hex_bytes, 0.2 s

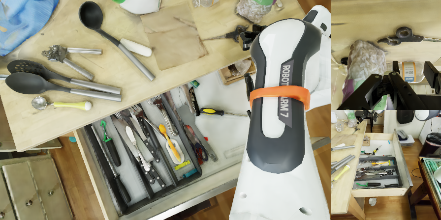R 247 542 327, -23 70 68, -95 0 -33, 42. Camera 622, 0 99 16, 100 0 0

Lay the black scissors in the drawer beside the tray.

800800800800800800864
